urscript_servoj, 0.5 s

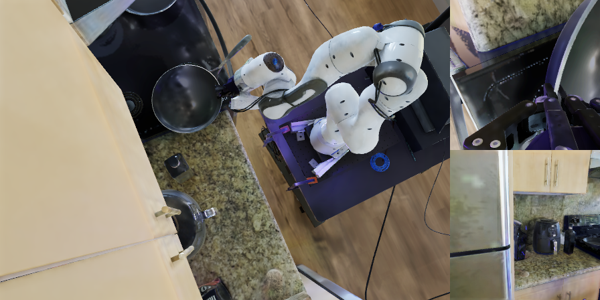R joints -4 -21 -47 -164 -7 178 59, 345 -321 75, 47 -20 -86, 83 -23 51, 5. Camera 540 116 1469, -8 -17 -98, -90 44 0
servoj([-0.0632, -0.3598, -0.8226, -2.8594, -0.1171, 3.0983, 1.0342])
rq_move(242)

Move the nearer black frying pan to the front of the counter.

servoj([-0.0227, -0.7486, -1.0651, -2.9077, -0.2440, 2.7107, 0.5321])
rq_move(255)
